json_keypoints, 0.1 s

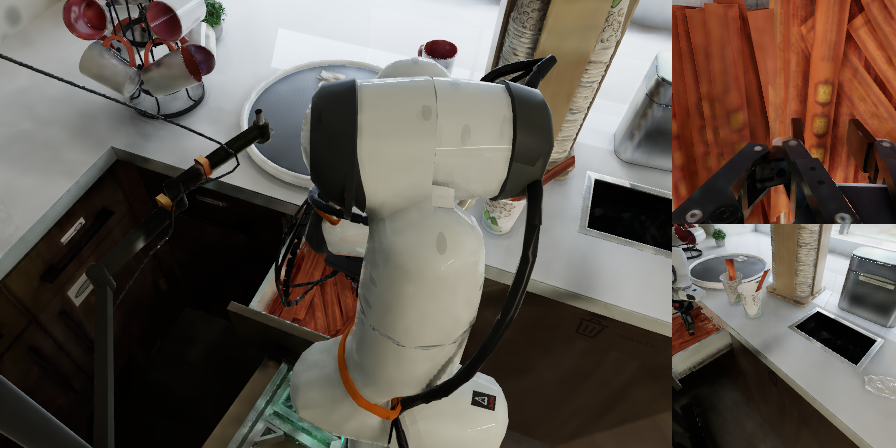R 292 176 -94, -17 -1 -99, 0 100 -1, 38. Camera -232 -59 855, 54 32 -78, 49 -87 -1
{"arm": {"points": [311.7, 177.4, 24.3, 291.7, 146.6, -93.6, 291.7, 204.8, -94.4]}}

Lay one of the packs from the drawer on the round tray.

{"arm": {"points": [306.5, 173.5, 24.0, 288.7, 145.1, -94.8, 290.3, 203.2, -94.8]}}
